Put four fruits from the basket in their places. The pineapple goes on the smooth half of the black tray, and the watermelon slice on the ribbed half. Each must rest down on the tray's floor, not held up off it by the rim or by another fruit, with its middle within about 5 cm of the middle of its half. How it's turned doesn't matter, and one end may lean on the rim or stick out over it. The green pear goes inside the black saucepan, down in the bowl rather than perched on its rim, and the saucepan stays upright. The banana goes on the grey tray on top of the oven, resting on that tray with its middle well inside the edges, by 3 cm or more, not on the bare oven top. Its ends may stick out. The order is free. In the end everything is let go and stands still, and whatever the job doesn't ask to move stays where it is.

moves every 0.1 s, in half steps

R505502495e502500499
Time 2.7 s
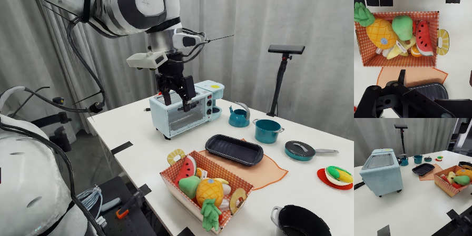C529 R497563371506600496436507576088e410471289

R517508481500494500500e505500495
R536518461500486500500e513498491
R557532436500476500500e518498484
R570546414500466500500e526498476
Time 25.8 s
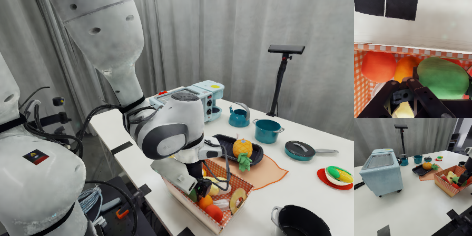C529 R504629346501600501426500568057e448470311

R503460495
R501422494
R499388496501506502490
R509362490503514503490
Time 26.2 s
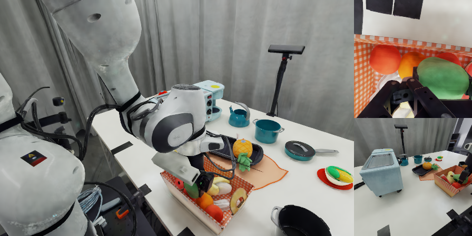C529 R505622346500600497425502566057e445469303

R518348486506520501490
R537356474506534499490
R550370463505546497490
R558398454501554496490
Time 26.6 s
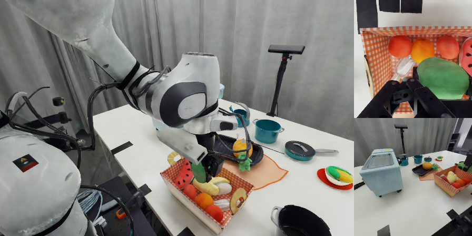C529 R512604344499600501436499577057e436468287

R561422451499556498490
R566446450496556499490
R571462451496556499490
R553476459496544501490
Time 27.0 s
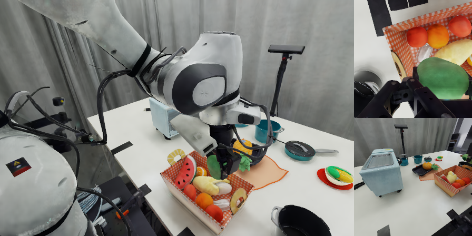C529 R523596338502600502457499590057e435469286

R560490457495542503490
R565498454495542503490
R567500454495542503490
R576504450495540503490
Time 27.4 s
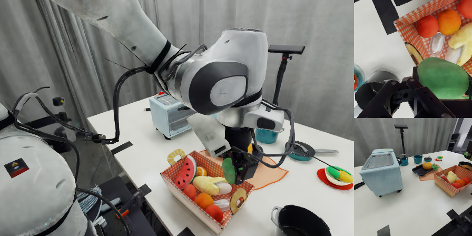C529 R533596333501600501474499596057e439468291

R582508452496540501490
R584512452496540501490
R588516451496540499490
R592520452496542499490
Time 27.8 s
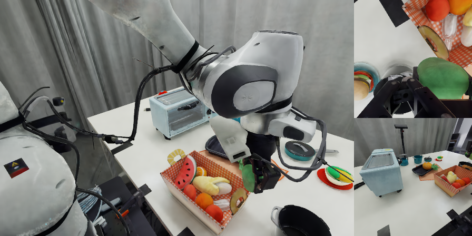C529 R544598328501600501491499600057e447469300

R585520455496538499490
R585524455496538499490
R587528453496538499490
R585530455498536500490
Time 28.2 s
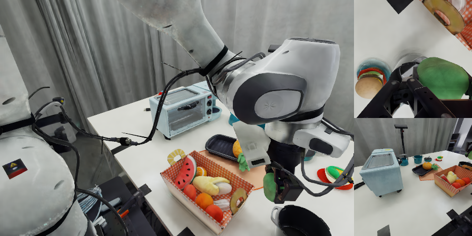C529 R556602322501600500510500600057e455472311

R579534455498536500490
R570534459498536501490
R557532467498532501490
R543524475500526502490
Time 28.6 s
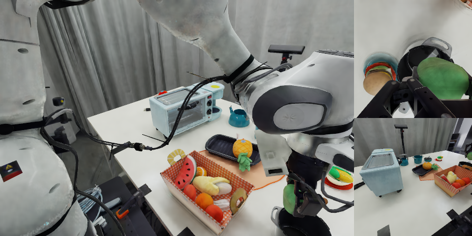C529 R566607317502600499525501597057e464476319

R528522484500520502490
R519520490501518502490
R512518495504514501490
R509518496504514501490
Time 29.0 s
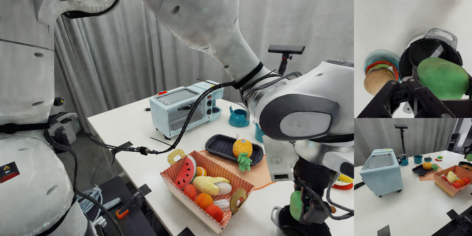C529 R569610316501600498530502595057e469480323

R507516496504512501490
R508514494504512501490
R510514494502510500490
R507510496502510499490
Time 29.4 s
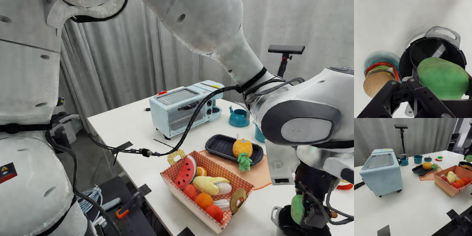C529 R570613315501600497533502595057e471481325

R507506498504508499490
R502502500504508499490
R502498500504508501490
R500496500504506501490
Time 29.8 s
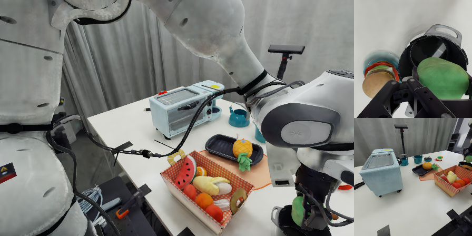C529 R570614315501600497533502594057e472482325

R500494500504506501490
R498494500504506501490
R496494499504506501490
R495494503
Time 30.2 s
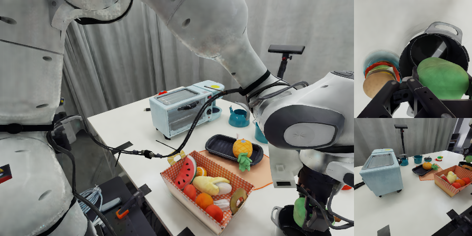C529 R571614314501600498536501593057e472482324

R493494504
R492492506
R493494504
R491496502
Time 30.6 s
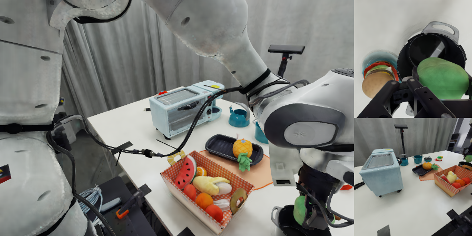C529 R571614315502600499537500593057e472482324

R490500500
R490502498
R492502498
R495502497
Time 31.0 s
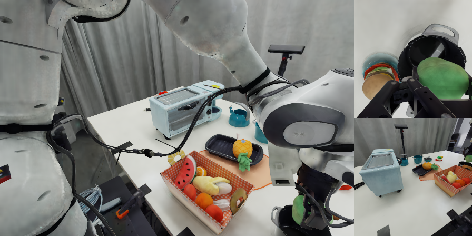C529 R570614315501600499537500593057e472482324

hold
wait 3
R502526499
R505546497
R505552497
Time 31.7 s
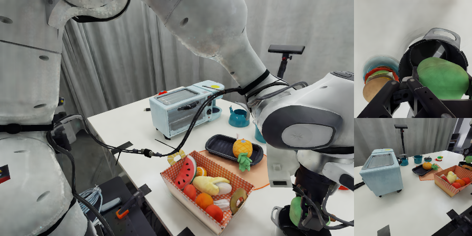C529 R569615315499600500537500593057e472482324

R511560497
R517562496497496495490
R520560495497496495490
R520556495498496493490
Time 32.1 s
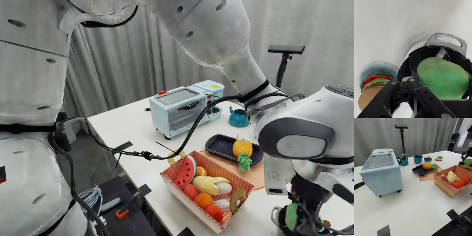C529 R568622315498600500537501593057e475484325

R522548495499496494490
R522542495499498494490
R522538493499498496490
R522536493497498495490
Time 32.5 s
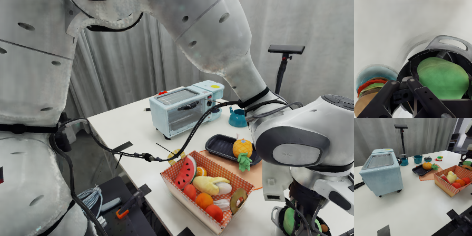C529 R568626315498600500537501593057e477486326

R524536495498496493490
R526532496498496493490
R524530495499496494490
R524526495499498496514
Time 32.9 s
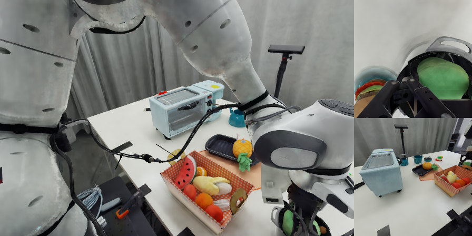C529 R568628315499600500537501593057e478487327

R524522494499498496512
R524520495499498496512
R524518495499496496506
R523518497499496496500
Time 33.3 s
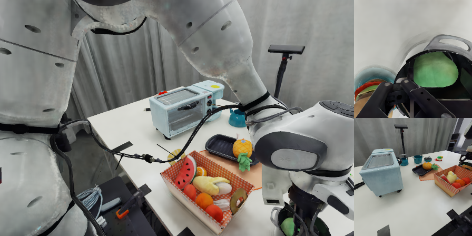C529 R568628315499600500537500593069e479488327

R522518495
R515514496
R509510498
R504502499
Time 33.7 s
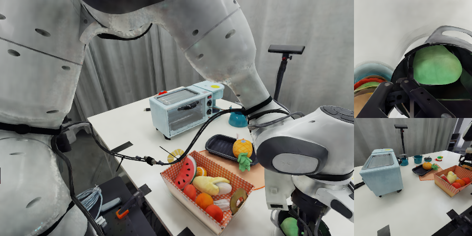C529 R571631314500600499536501593069e481490328

hold
R500494502
R498494501
R496496501
R496496501
R496496501
R496496501
R496496501
R496496501
R496462501
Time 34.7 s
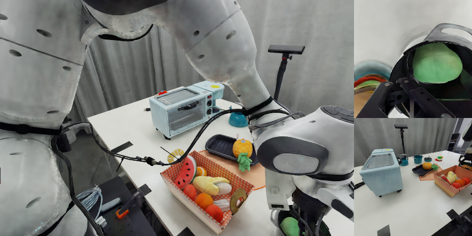C529 R571631314501600499536501593069e480490328

R496430501
R489390503
R476364506
R449360523501506502494
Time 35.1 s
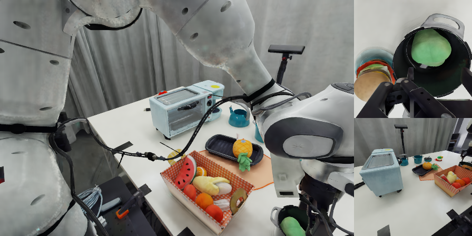C529 R574617315503600500534499594068e474484324

R425366537503512503494
R402404548503514503500
R390436554505514503500
R391462552505514503500
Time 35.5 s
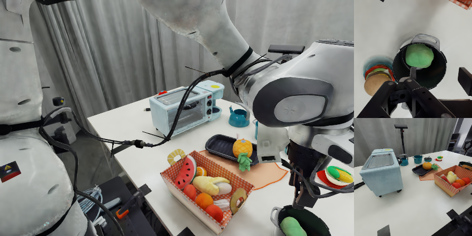C529 R565602322504600502538497592062e461474316

R393480550505514503500
R398490549504514501500
R404496549502512500500
R407502552502512499500
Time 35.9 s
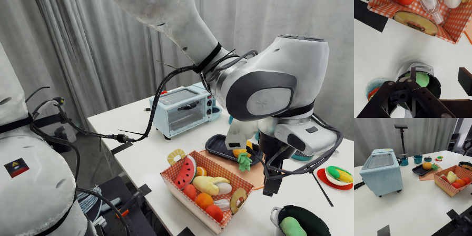C529 R551600329502600504542495590062e452470307

R409506554503512497500
R411508553503510497500
R411510555505510497500
R411510555505512497500
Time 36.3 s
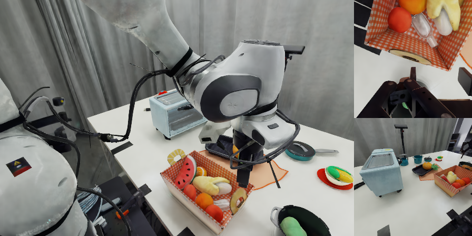C529 R539601337503600506545493589062e446468300

R414510551505512497500
R414512551505512497500
R416512548503512497500
R424512543502512499500
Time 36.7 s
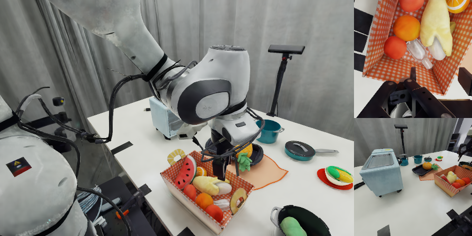C529 R527603345505600508548491587062e441468296

R438510534502512499500
R451508525502510499500
R460508519500510498500
R465506516500508498500
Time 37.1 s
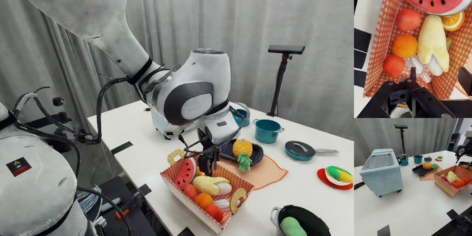C529 R520604350505599510550489586062e438468294

R470506513500508498500
R473506510498508500500
R477506509498506500500
R477506509498506500500
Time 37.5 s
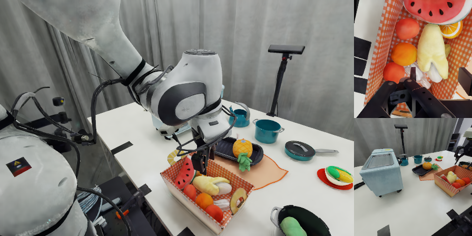C529 R517604352506599510551488585062e437468293

R480506507498506500500
R482506506498506500500
R487506503499506498500
R489506502499506498500
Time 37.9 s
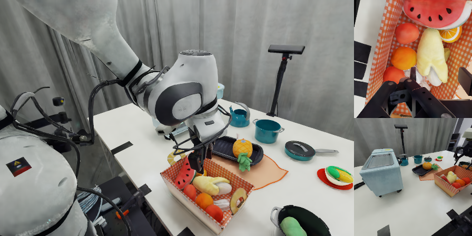C529 R515604354506599510552488585062e436468293

R492504498498506500500
R494504499
R495504497
R495504497
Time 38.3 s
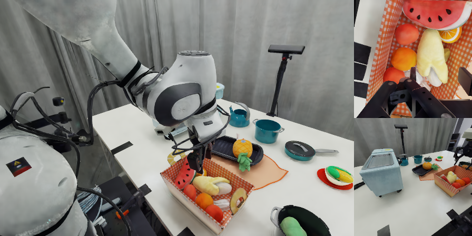C529 R515604354506599510552488584062e436468293

R495504497
R496502499
hold
hold
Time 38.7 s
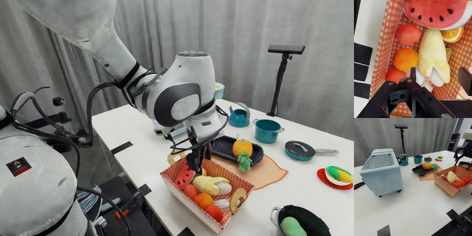C529 R514605353507599509554489583062e436468292

hold
hold
hold
hold
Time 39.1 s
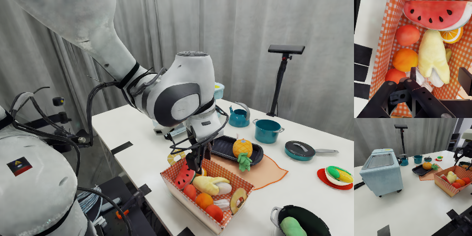C529 R514605353506599509554489583062e436468292

hold
R498526508
R496554517
R496582524500502500500
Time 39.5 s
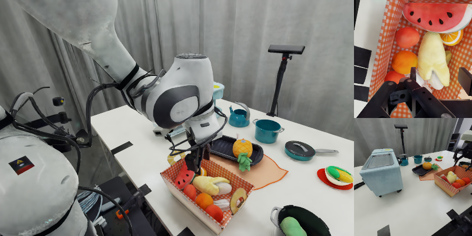C529 R513607355506599511554488583062e438468294

R500602527
R505594520
R516592512
R521584507495498497500
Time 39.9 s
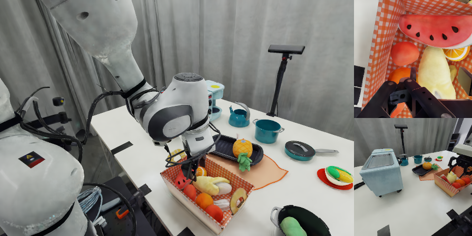C529 R510619359505599512556487582062e445469307

R526570504495498497500
R529562501495496497500
R526556502495496497500
R524550504495494495500
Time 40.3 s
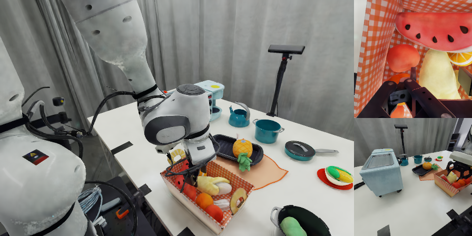C529 R511626359505599512557488581062e449471318

R522546503495496495500
R521540499495496497500
R519536496
R519534496
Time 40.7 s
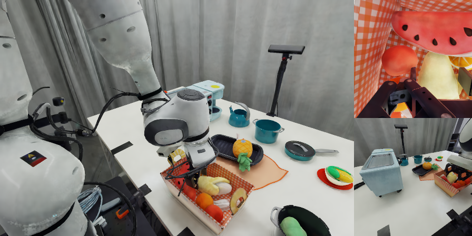C529 R512630360506599510556488582062e451473324

R517534496
R515532496
R514530495
R512528495
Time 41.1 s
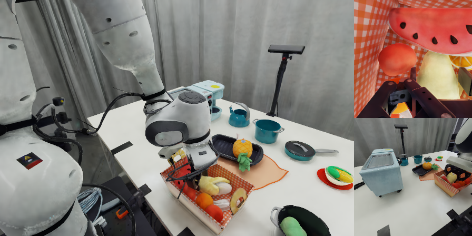C529 R513631360506599510556488582062e452474327

R509524496
R511522497
R511518497
R511518497
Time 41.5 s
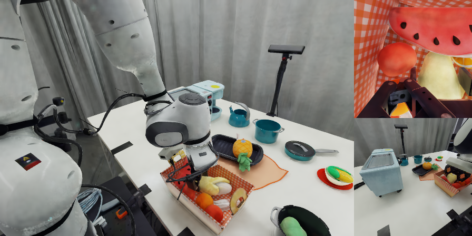C529 R513633360506599510556488582062e453475328

R511516497
R507512498
R504506499
hold
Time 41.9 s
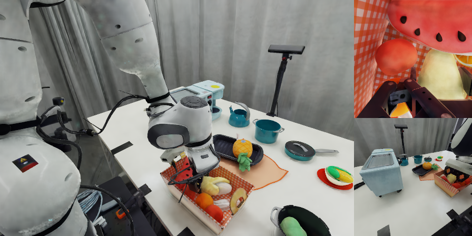C529 R514635359506599509555489583062e455476330

hold
R500496502
R498496501
R498496501
R498496501
R498496500
R498496501
R498496500
R498496501
R498496501502500500460
